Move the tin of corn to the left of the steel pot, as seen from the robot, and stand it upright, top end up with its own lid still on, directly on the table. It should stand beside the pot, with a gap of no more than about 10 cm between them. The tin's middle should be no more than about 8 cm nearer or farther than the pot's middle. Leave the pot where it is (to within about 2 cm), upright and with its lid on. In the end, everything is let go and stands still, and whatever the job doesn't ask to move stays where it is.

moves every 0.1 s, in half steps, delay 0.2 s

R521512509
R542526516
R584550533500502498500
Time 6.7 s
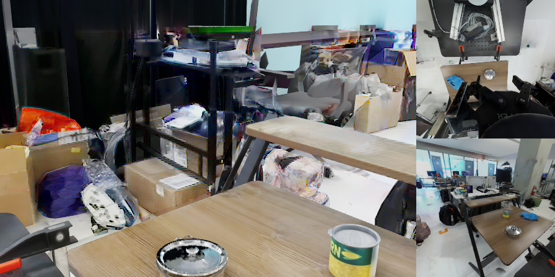C518 R472502359495600502439495579084e390400280

R619570544
R646584552496502499500
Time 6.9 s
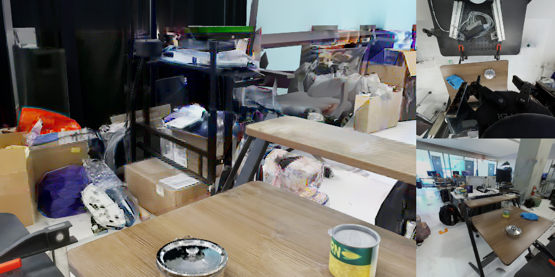C518 R473504360495600503439495579084e392399281

R660594554
R666600558
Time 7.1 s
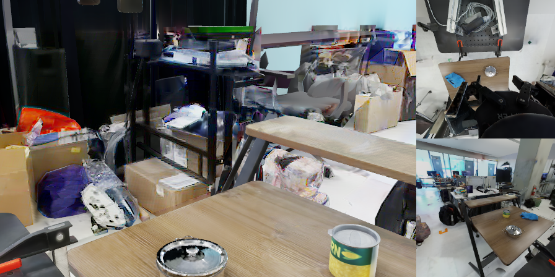C518 R480508363497600504440495580084e398398286

R665602560496498499500
R664604560
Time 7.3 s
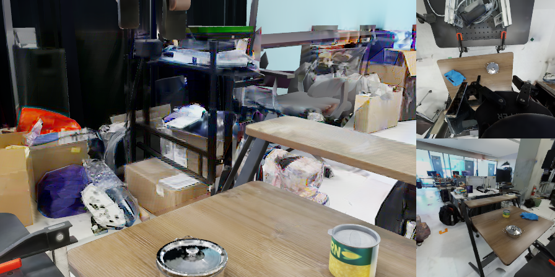C518 R490514367497600503441495581084e409397294

R662604560496498497500
R660606558
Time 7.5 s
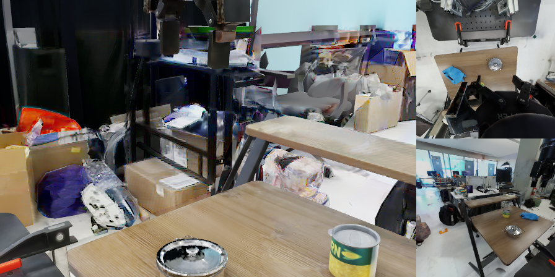C518 R500522371496600503442496581084e421398303

R658608557496498497500
R656612555
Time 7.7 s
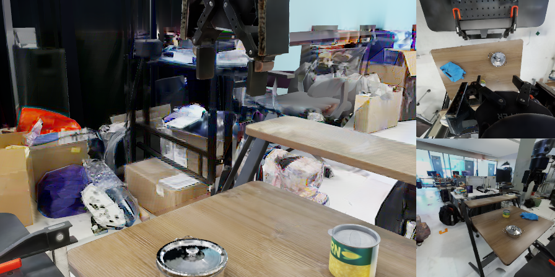C518 R510529375497600502442496581084e431402310

R652618555497498496500
R648624554
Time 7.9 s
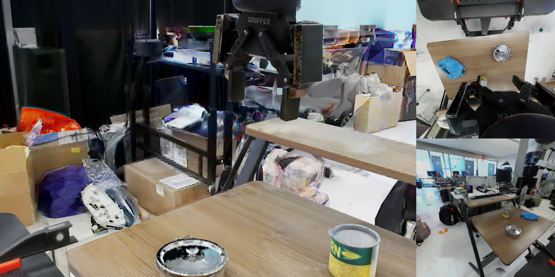C518 R519537378497600502442496582084e441407316

R642630551
R627626545499498496500
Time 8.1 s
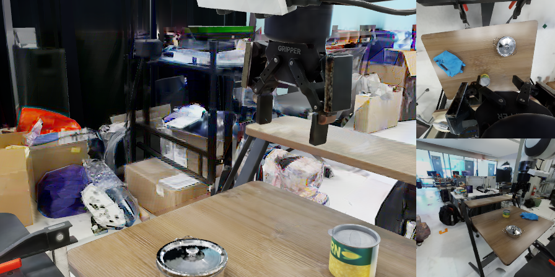C518 R528545382497600501443497582084e450414322

R614618539
R591598530499498494500
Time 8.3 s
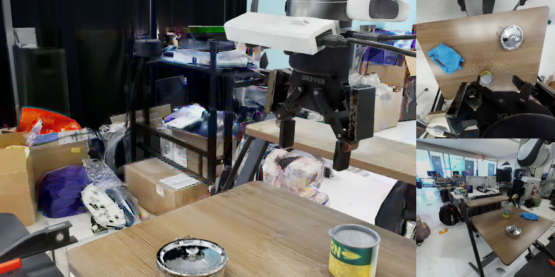C518 R536555385497600501443498582084e458423327

R575580524497498494500
R558554518499498494500
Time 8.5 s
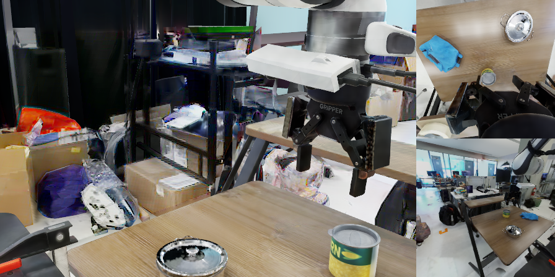C518 R542564387497600501444498582084e463431330

R547536512
R535518509
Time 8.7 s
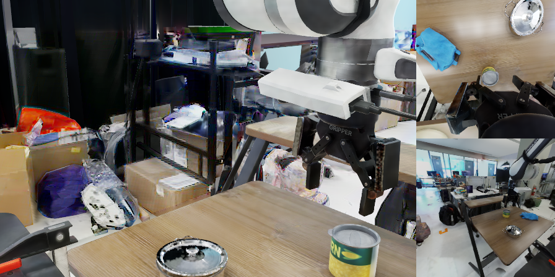C518 R546570389498600501444498582084e467437333

R530506504
R526498501
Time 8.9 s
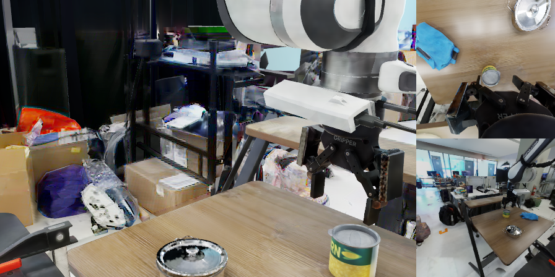C518 R548573390498600501444498583084e468440334

R522496501
R520496499
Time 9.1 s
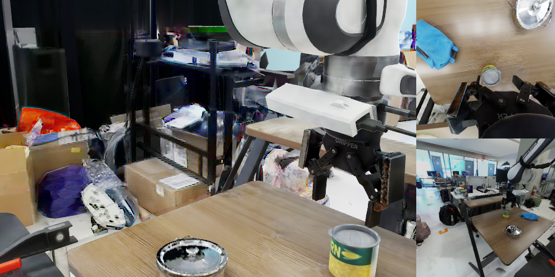C518 R549574390498600501444498583084e469441334

R518498498
R516500498
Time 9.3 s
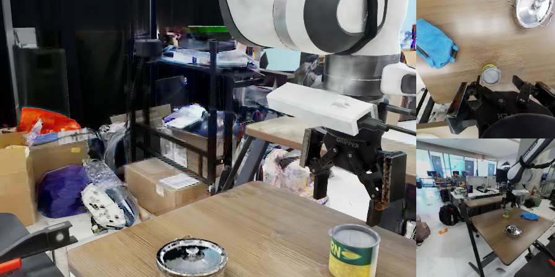C518 R549574390499600501443498582084e469441334

R510502497
R506502499
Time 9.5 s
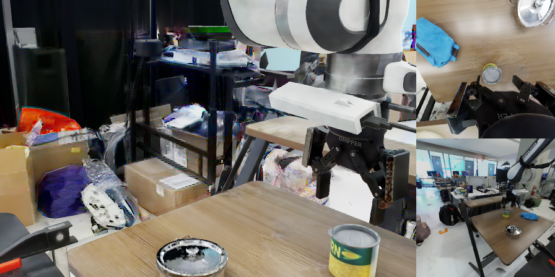C518 R550573390499600501443499582084e469441334

hold
hold
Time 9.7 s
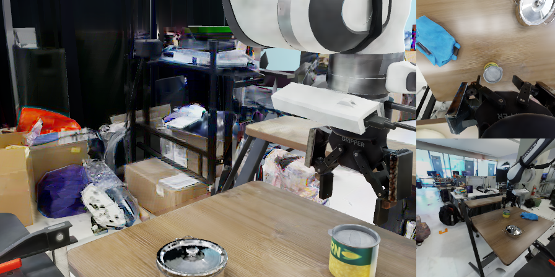C518 R551573390500600500443500582084e469442334

hold
hold
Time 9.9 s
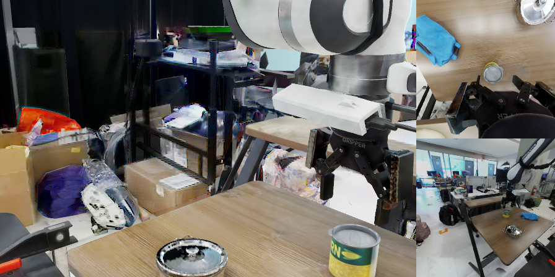C518 R551574390500600500443500582084e469442334

hold
R506510501
R514520504
R518536504
R518550504
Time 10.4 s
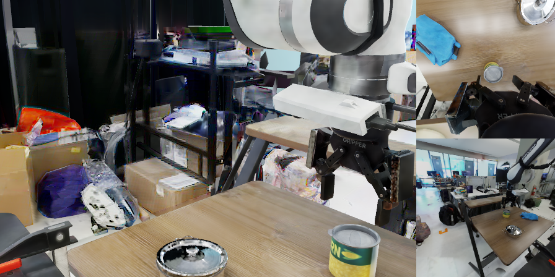C518 R552574390500600500443500582084e470443334

R513564506
R513574508
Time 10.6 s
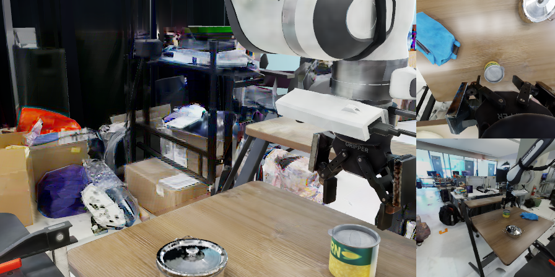C518 R553576390500600500443500582084e470445334

R511572508
R509568507
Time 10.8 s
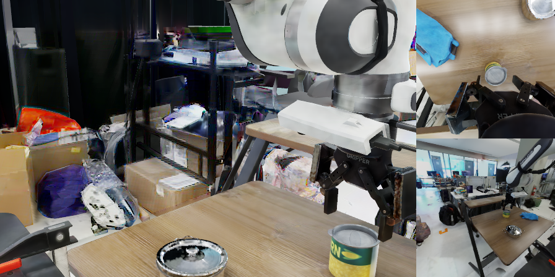C518 R553581390500600500443500582084e472448335

R505552505
R504540503
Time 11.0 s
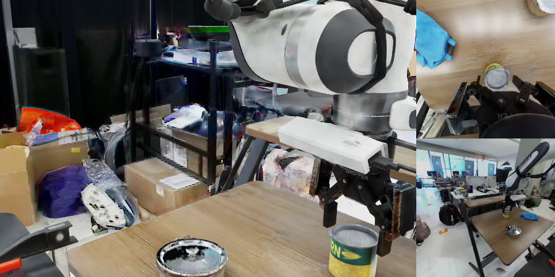C518 R553586390499600500443500582084e473452336

R504522503
R505508505
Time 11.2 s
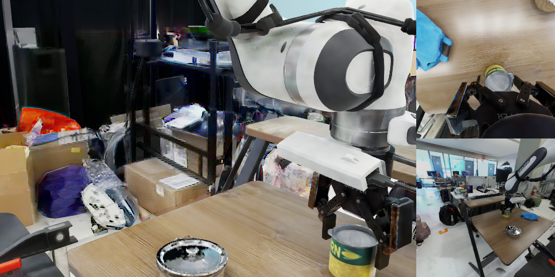C518 R553591390499600500443500582084e474455337

R505500505
R505498505
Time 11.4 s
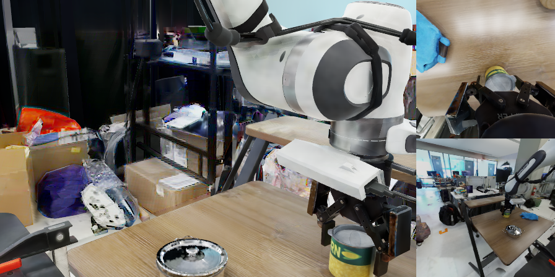C518 R553593390499600500443500582084e474457337

R504500503500500500460
R502500502500500500460
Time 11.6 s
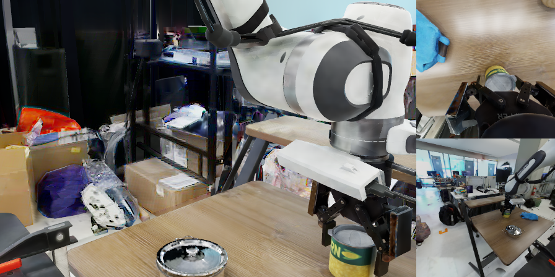C518 R554592390500600500443500582084e474457337

R500502500500500500460
R500502500500500500460
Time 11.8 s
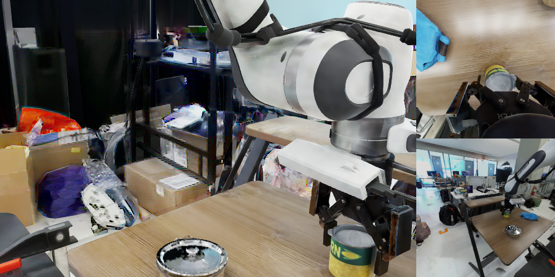C518 R554592391500600500443500582076e474457337

R498502500500500500460
R498502500500500500460
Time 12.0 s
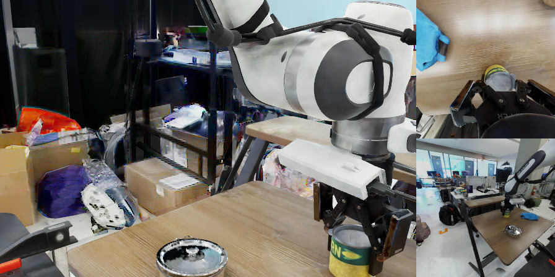C518 R554592391500600500443500582064e474457337

R498502500500500500460
hold
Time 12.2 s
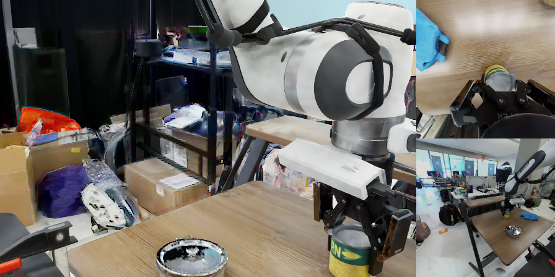C518 R554592391500600500443500582064e474457337

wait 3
R498486500
R498470500
R496440499
R494410499
R480394501
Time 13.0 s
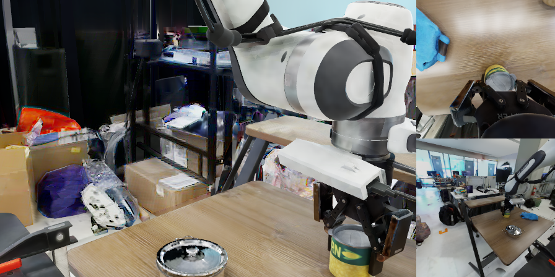C518 R554592391500600500443500582064e474457337

R458388498
R450414493495500505490
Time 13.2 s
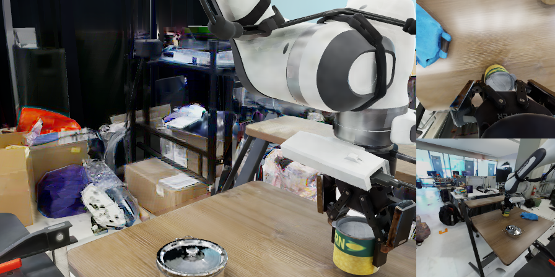C518 R556588392502600501443500582064e474455337

R451442489495500507490
R460464485495500507490
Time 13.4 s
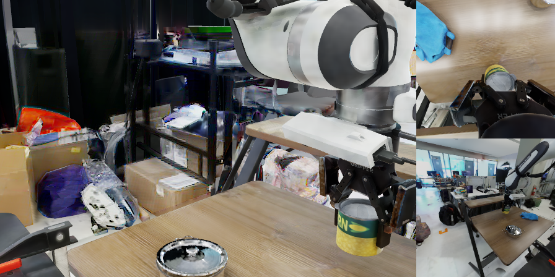C518 R556581393503600502443500582064e472451336

R468478484495502505490
R472482484495502505490
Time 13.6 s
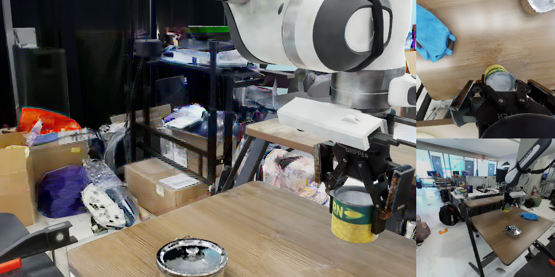C518 R554578394502600502442500582064e471447336

R476480485497502506490
R479478489
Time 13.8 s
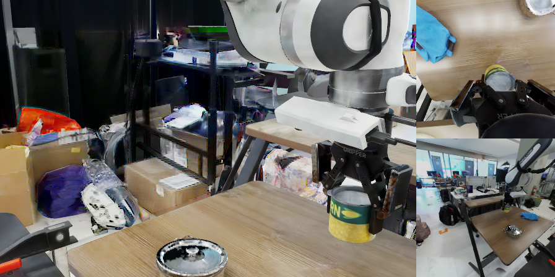C518 R553578393502600501442500582064e471447336

R487480492
R492486497
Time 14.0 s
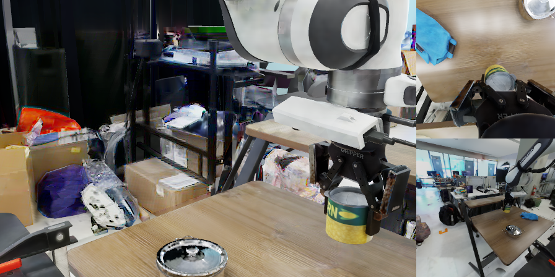C518 R552578392501600500442500582064e470446335

R496496499
hold
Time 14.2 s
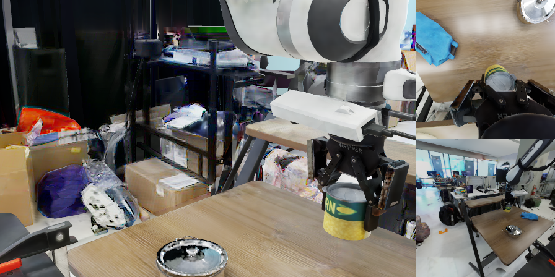C518 R551576391500600500442500582064e470444335

R500508502
R501506504
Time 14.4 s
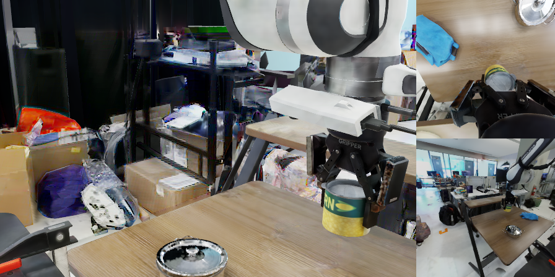C518 R550575391499600500443500582064e469443335

R505506505
R505504507
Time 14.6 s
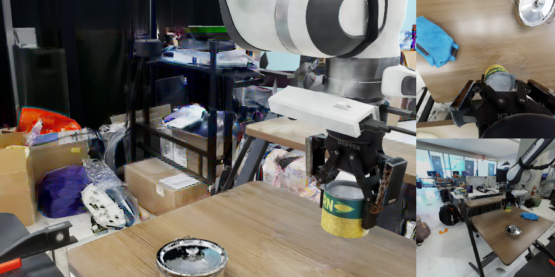C518 R550575391499600500443500582064e469443335

R505504507
R505504507
R505504507
R505504507
R505504507
R505504505
R507504505
R505504505
R506502503
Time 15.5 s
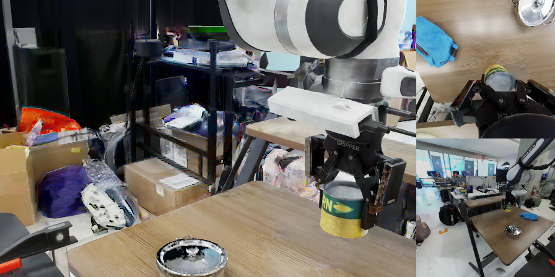C518 R550575391499600500443500582064e469443335

hold
hold
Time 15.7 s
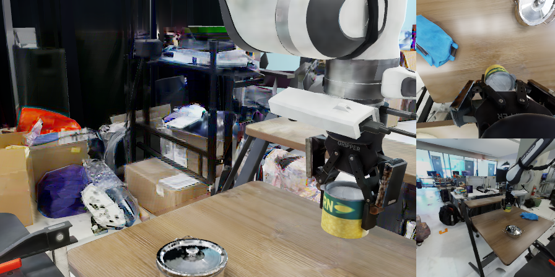C518 R550575391499600500443500582064e469443335

hold
hold
